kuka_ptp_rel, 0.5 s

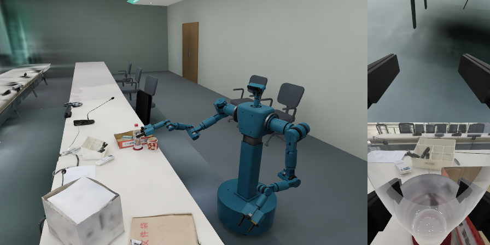R joints 151 -72 64 56 -2 -46 -144, 823 -611 134, 92 -25 -31, -26 -96 -1, 62. L joints -80 -89 105 -101 18 45 -23, 538 422 -259, 75 1 -66, 3 -100 2, 72. Torso joints 58. Base. Camera 1617 1243 975, -54 -77 -34, -82 58 0

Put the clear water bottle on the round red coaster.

R: PTP_REL {A1 -0.34, A2 -0.02, A3 -0.05, A4 -0.09, A5 -0.43, A6 0.35, A7 0.30}
R: GRIP(56.9)
